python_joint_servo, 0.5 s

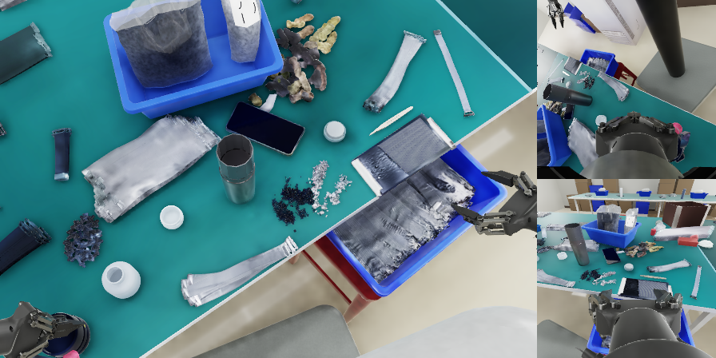R joints 83 -73 -86 115 4 -28 -78, 302 -458 192, 75 30 -59, 39 -92 2, 89. L joints 98 6 -46 -113 -1 -35 44, 330 252 192, 2 -59 -81, -61 63 -48, 0. Camera 118 4 1064, 36 -14 -92, -37 -93 0
right.servo_j([1.456, -1.269, -1.504, 2.009, 0.069, -0.495, -1.362])
right.gripper.move(0.089)
left.servo_j([1.713, 0.097, -0.795, -1.970, -0.022, -0.608, 0.771])
left.gripper.move(0.000)

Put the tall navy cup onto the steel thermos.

left.servo_j([1.824, 0.311, -0.850, -1.898, 0.033, -0.623, 0.673])
left.gripper.move(0.050)
